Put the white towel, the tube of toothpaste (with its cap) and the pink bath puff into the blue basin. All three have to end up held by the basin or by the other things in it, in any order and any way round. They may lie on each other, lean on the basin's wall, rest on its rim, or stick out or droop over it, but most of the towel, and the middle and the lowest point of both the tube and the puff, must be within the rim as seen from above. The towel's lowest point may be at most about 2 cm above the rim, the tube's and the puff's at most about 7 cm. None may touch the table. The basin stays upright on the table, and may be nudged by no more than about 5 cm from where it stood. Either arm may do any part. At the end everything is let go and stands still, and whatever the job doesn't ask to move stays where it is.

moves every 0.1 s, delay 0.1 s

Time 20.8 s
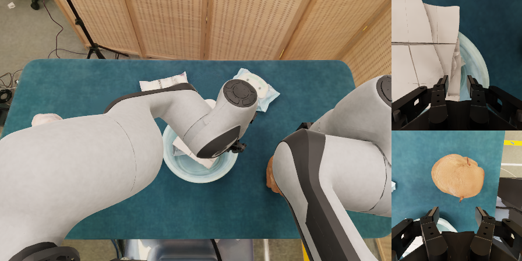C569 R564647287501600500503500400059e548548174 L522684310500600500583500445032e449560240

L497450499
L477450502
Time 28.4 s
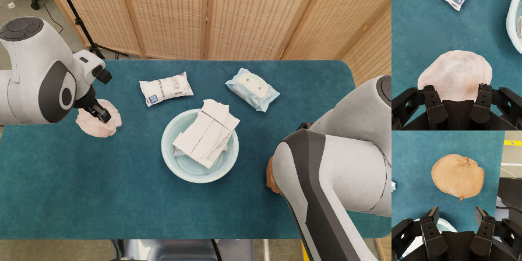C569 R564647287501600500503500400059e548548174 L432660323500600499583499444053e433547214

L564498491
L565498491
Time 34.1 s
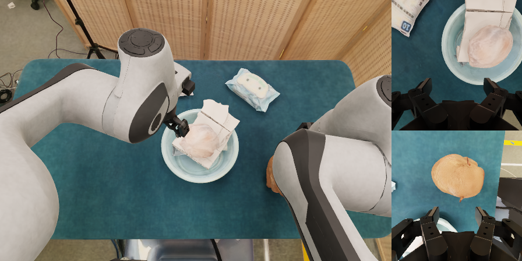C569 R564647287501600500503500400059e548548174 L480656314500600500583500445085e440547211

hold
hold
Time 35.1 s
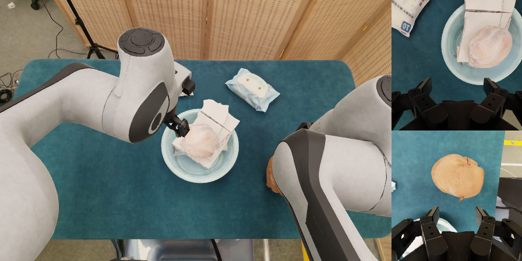C569 R564647287501600500503500400059e548548174 L480655314500600500583500445085e440547211

hold
hold
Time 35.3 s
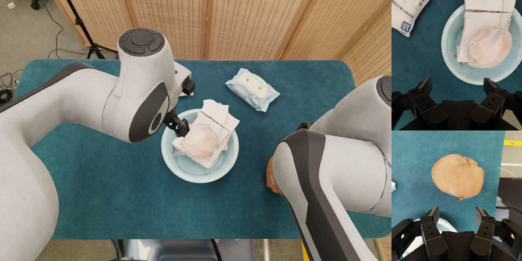C569 R564647287501600500503500400059e548548174 L480655314500600500583500445085e440547211

done
